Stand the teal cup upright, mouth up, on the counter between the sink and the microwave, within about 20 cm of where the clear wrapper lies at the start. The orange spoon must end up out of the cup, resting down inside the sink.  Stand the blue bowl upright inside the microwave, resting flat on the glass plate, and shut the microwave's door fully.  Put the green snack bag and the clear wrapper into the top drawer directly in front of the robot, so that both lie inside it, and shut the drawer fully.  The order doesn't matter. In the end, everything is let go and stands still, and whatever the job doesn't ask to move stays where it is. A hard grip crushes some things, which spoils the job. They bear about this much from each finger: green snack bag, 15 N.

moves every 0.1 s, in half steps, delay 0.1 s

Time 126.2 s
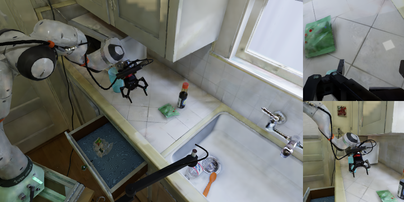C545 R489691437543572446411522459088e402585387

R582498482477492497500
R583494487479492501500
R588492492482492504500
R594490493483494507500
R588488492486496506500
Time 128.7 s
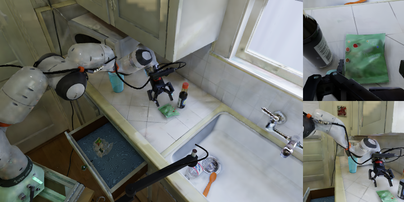C545 R522695435538569439415500447088e418612394

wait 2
R506514488
R514524478
R518530473501504498500
R521536473
R521534477
R520532483
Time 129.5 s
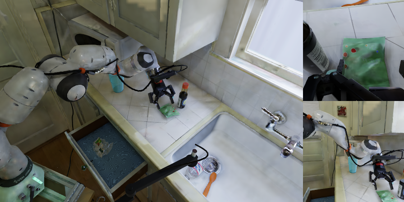C545 R524698431536568436414499450088e419613394

R517524493
R514520494
R514520494
R515522492
R516524490
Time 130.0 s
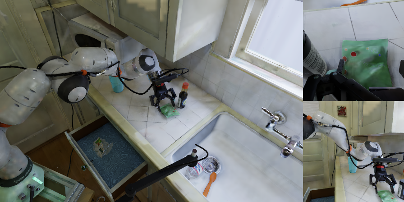C545 R525700429536568436413499450088e420614393

R515524492
R512520495
R510514498
R509512500
R508510502
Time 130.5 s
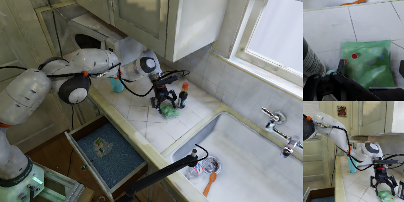C545 R526702428535569436413499450088e420615393

R508510502
R505508498
R504506497
R502502496
R501498498
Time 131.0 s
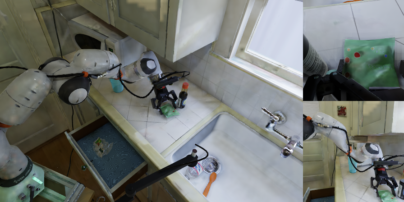C545 R527704428536570438414500450088e421615393

R501494498
R501492498
R501492498
R498492499
R498494499
R498496499
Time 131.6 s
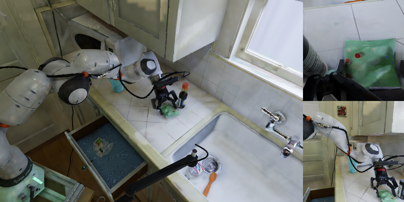C545 R527704428537569438414501449088e421615392

hold
hold
hold
hold
hold
R499500502500500500488
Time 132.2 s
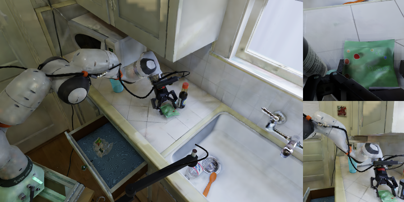C545 R527703427537569438414501449088e420614392

R499500502500500500488
R499500502500500500490
hold
hold
hold
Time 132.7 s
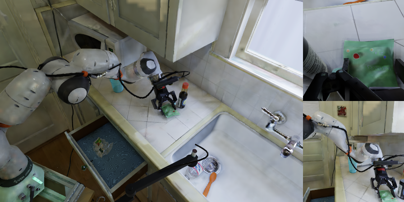C545 R527703428537569438414501449076e420613392

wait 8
R496480507
R490460515
R486440522
R483426525
R483440516
R487462507
R492484498496502507500
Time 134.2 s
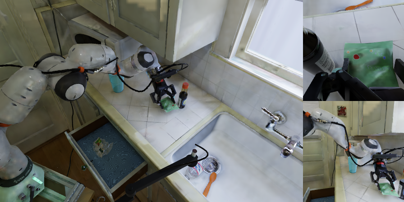C545 R525693432540569439414504448076e418610393

R493496492496502507500
R495500493496502507500
R496500495498500508500
R496500498499500506500
hold
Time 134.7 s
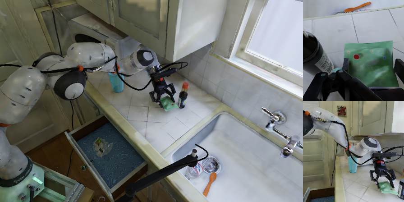C545 R525693431538568438414501448076e418610393

hold
hold
hold
R504502502
R503504499
